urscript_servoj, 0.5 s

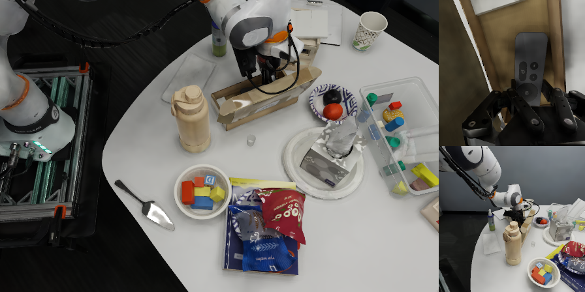R joints 19 43 -7 -100 -8 144 13, 657 132 40, 6 -14 -99, -13 98 -15, 48. Camera 468 -476 909, 3 43 -90, 100 -6 0
servoj([0.3361, 0.7496, -0.1152, -1.7382, -0.1454, 2.5188, 0.2219])
rq_move(114)

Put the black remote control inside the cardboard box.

servoj([0.3324, 0.7650, -0.1143, -1.7408, -0.1529, 2.5350, 0.2258])
rq_move(75)
